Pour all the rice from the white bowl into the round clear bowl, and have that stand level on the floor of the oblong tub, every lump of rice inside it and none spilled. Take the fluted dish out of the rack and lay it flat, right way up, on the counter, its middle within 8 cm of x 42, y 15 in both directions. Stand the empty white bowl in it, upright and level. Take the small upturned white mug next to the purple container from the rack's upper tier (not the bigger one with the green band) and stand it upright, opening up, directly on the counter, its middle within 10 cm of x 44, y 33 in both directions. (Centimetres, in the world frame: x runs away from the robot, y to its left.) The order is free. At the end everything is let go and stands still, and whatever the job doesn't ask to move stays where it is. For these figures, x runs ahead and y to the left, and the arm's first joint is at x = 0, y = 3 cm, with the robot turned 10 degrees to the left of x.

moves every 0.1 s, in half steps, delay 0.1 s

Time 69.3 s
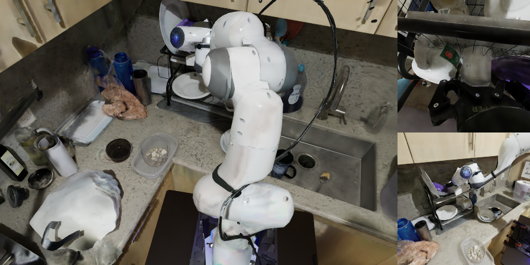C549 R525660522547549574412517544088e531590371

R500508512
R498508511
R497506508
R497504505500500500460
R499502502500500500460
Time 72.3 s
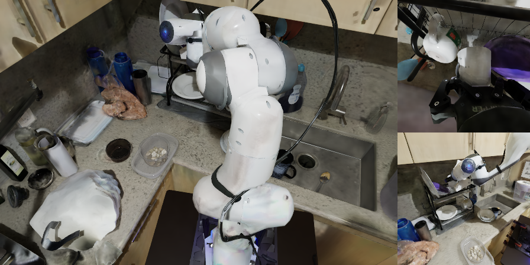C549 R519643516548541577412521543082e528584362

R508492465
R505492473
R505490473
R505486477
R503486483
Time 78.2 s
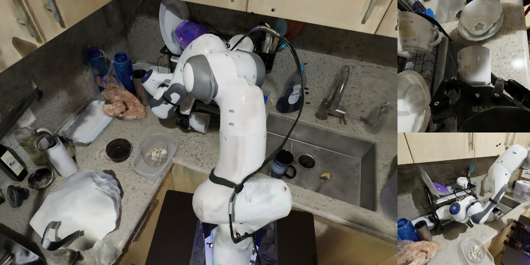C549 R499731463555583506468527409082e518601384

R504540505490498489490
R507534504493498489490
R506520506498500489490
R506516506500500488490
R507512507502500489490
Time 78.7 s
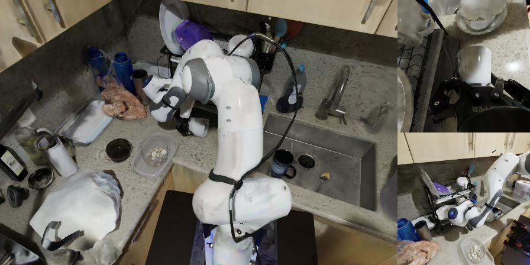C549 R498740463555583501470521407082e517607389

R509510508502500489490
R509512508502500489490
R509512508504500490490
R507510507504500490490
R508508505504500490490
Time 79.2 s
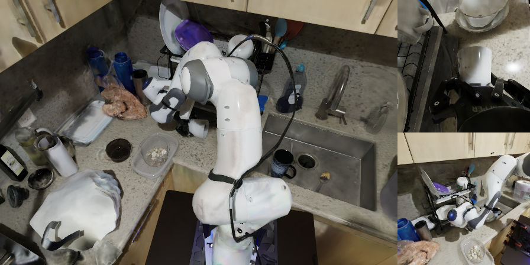C549 R498742463556583501471521407082e516609390

R508506505504502490490
R510504504503502492490
R510504504503502492490
R508504503503502492514
R506504502503502492506
R504504500503502495506
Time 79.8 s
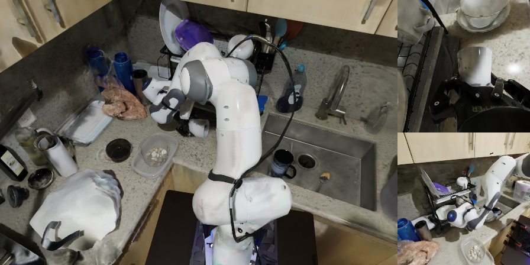C549 R499743464558581501472522407087e516610391

R502504501
hold
hold
R500496500
hold
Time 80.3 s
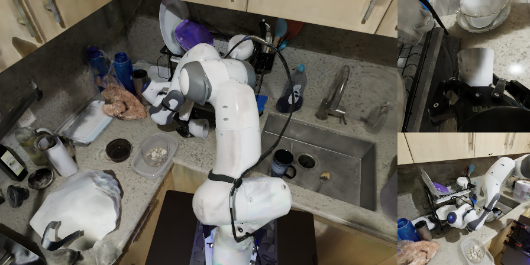C549 R499743464559581502471524407088e516610391

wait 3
R499498497504496509500
R498498499505494518500
R499498497509490534500
R506494494512488545500
R512490489513486551500
R513484482513482554500
R509482478513480554500
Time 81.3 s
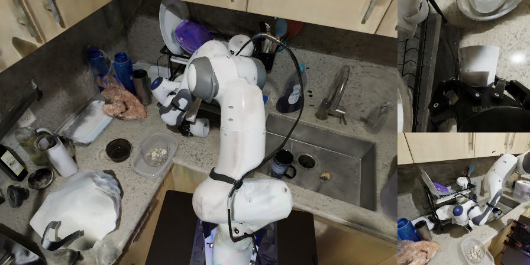C549 R498745467537592512470524408088e523606388

R506482475513480554500
R502482475515480552500
R501482477516482553500
R498482477516482553500
R497482479515482552500
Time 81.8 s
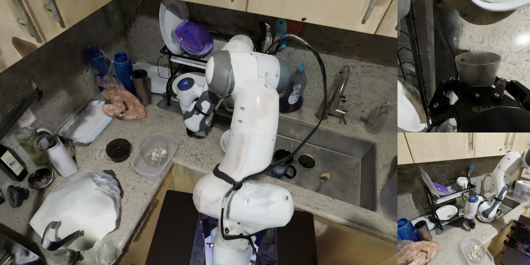C549 R499745467504597523471523407088e536601384

R499482478513484544500
R497486482511486538500
R492490486507490526500
R489492491504492517500
R486494491504494509500
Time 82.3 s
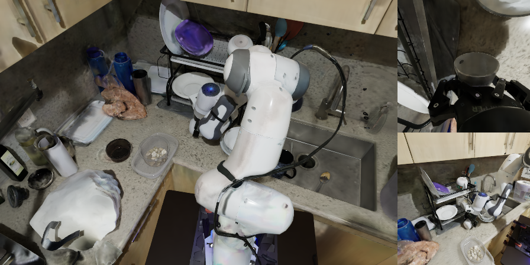C549 R500743466484594528472523407088e545602383

R488494493502496508500
R491494492503496507500
R491494492501496506500
R495496492
R499496494
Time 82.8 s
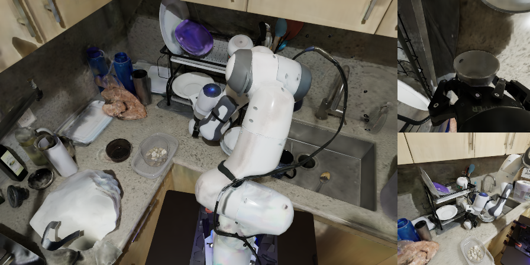C549 R498743465481594529474523406088e546602383

R502498497
hold
hold
hold
hold
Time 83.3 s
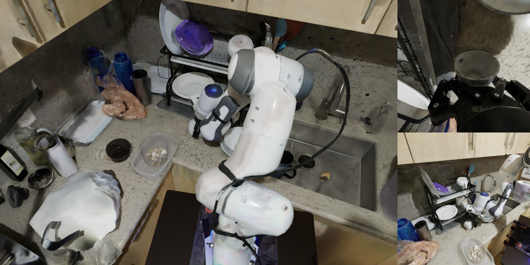C549 R498743464480594529473523406088e547602383

hold
hold
R500500500500500500460
R500500500500500500460
R502500501500500500460
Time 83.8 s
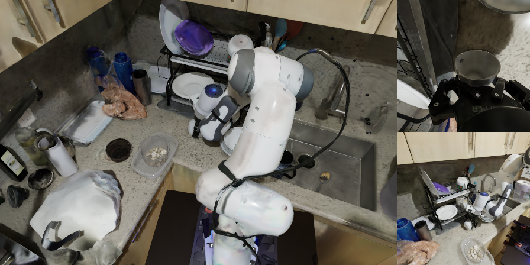C549 R498743465480594529473523406086e547602383

R502500501500500500460
R502500501500500500460
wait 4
R502476501503494492490
R502450501507488485490
R502430501512480474490
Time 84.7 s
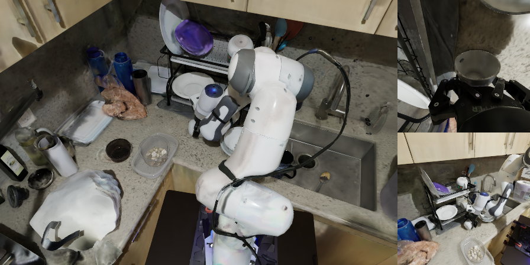C549 R498742465480594529476524406086e546601382

R506414502516474463490
R512424500521470456490
R513440499523466453490
R514456500523468453490
R515466502524470454490
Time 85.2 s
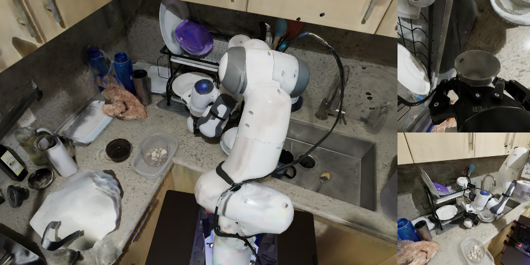C549 R498735464493594534503535406086e539595377

R514468509525470457490
R513466517527470458490
R510464525527470458490
R508462529528470459490
R506462528528470459490
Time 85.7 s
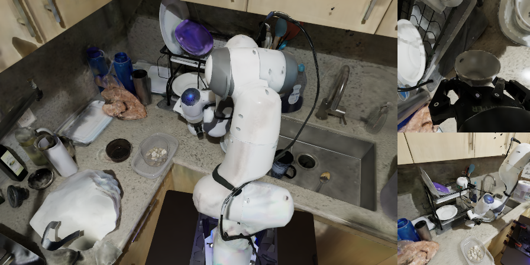C549 R500735462507590543530539413086e532593375

R505460527530468460490
R505460527530468460490
R504460524529468462490
R503464518529468462490
R502466515529466462490
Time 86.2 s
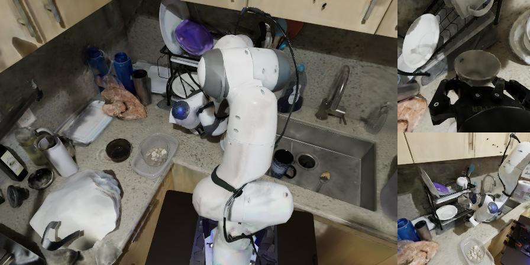C549 R501734464519580558561537430086e528592374

R501468513529466462490
R500472512528466463490
R499474513528466463490
R496478514527464465490
R496482514527464465490
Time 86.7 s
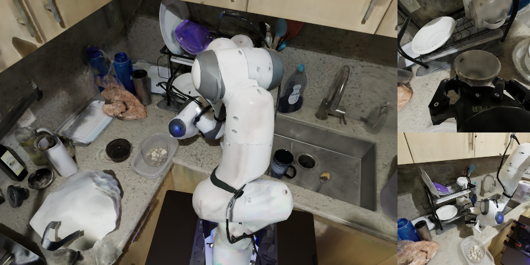C549 R502734464523566571583526450086e524592375

R496486514525462464490
R495490516526462462490
R492492516525462461490
R490500515524462463490
R488506516524462466490
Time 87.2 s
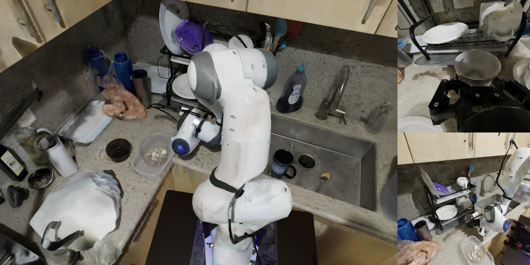C549 R504735464520552583596508472086e522594377

R486510515519472477490
R486512515513482487490
R485508516509488496490
R484504518510492499490
R484500521509492501490
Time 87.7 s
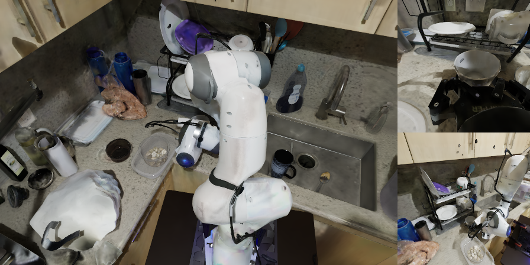C549 R504740463517546587598499481086e520598381

R483502523508494503490
R482502524508494503490
R482502522507494504490
R482502522507494504490
R483502520505494503490
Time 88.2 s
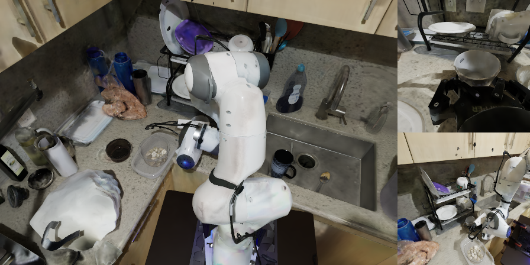C549 R504741464518545588598498482086e520599382

R483502520505494503490
R484502518505494503490
R484502518505494503490
R485502516504496505490
R489502510504498505490
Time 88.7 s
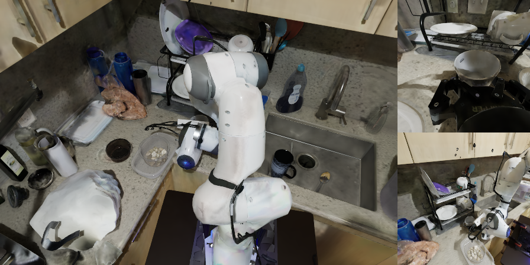C549 R503741466516543589599498484086e519600383

R492502505
hold
hold
hold
hold
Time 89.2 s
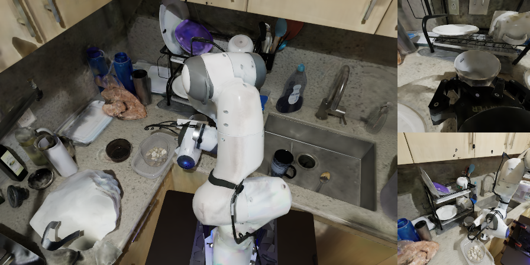C549 R502741467515542589599500484086e518601383

hold
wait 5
R502502497498500499514
hold
hold
hold
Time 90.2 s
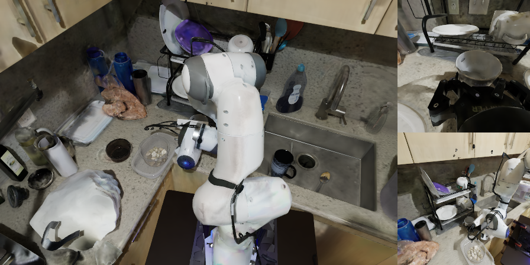C549 R502742466515543589599500484088e518601383

R500494500
R501490503
R500490504
R500490504
R500490504
R500490504
R497480486
R494470468
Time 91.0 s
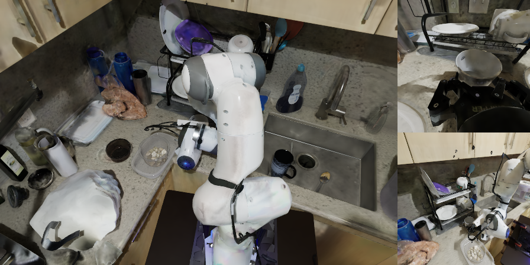C549 R502742466515543589599500484088e518601383

R492452445
R491436428
R492408419
R493386417
R495372421
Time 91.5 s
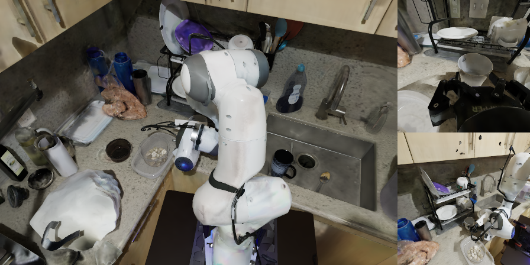C549 R499732458514543589599500485088e518593373

R499368423
R502386433
R504404441
R506438457
R508466469
